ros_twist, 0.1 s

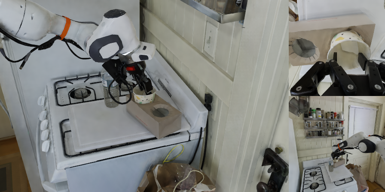R 802 -81 150, 33 -5 -94, 15 99 0, 49. Camera 202 -880 779, 50 67 -55, 81 -59 1

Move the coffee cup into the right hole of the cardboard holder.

twist: {linear: {x: -0.002, y: 0.002, z: -0.026}, angular: {x: 0.00, y: 0.00, z: 0.00}}
gripper: {position: 0.050}
